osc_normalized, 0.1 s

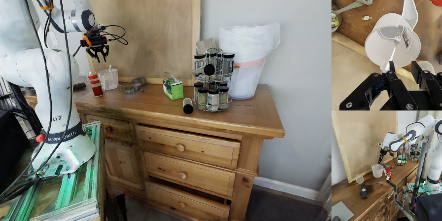R 155 577 198, 6 38 -92, -99 11 -2, 34. Camera 201 -579 352, 26 85 -46, 94 -33 -8

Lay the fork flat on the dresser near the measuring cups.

[0.023, 0.053, 0.003, 0.005, 0.001, -0.095, 0.22]
